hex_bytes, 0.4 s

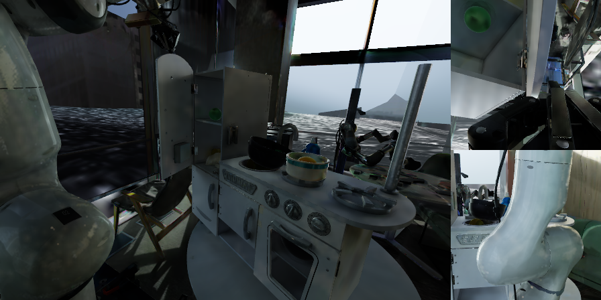R -231 -196 854, 24 74 63, -93 0 36, 0. Camera 687, 1 24 97, 100 -4 0

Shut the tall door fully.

73B4A38AA8D47F28E3FFE
